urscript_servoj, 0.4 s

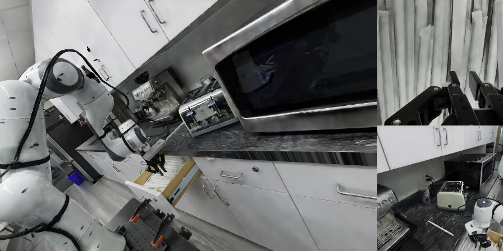R joints -1 34 25 -137 -45 164 -33, 396 252 -88, 0 3 -100, -100 -10 0, 18. Camera 130 -686 371, 50 81 -32, 62 -58 -53
servoj([-0.0252, 0.5851, 0.4438, -2.3953, -0.7780, 2.8543, -0.5726])
rq_move(201)

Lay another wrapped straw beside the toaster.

servoj([0.0262, 0.6621, 0.3890, -2.3390, -0.8150, 2.8803, -0.5458])
rq_move(203)
